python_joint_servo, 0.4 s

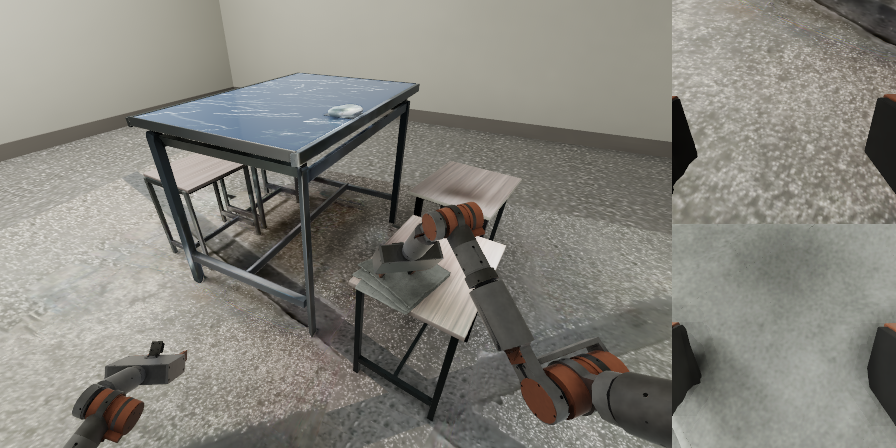R joints -46 92 85 -76 -1 88 10, 786 -154 25, 51 8 -85, 14 -99 -1, 72. L joints -81 -91 91 -101 15 45 -21, 666 456 -180, 75 1 -66, 3 -100 1, 72. Torso joints 77. Base. Camera 149 0 601, 83 1 -56, 1 -100 0
right.servo_j([-0.811, 1.614, 1.485, -1.320, -0.026, 1.531, 0.173])
right.gripper.move(0.072)
left.servo_j([-1.419, -1.596, 1.592, -1.765, 0.261, 0.784, -0.372])
left.gripper.move(0.072)
torso.move(0.077)
base.move(0.000, 0.000, 0.000)

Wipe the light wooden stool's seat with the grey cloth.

right.servo_j([-0.853, 1.583, 1.490, -1.409, 0.000, 1.574, 0.161])
left.gripper.move(0.071)
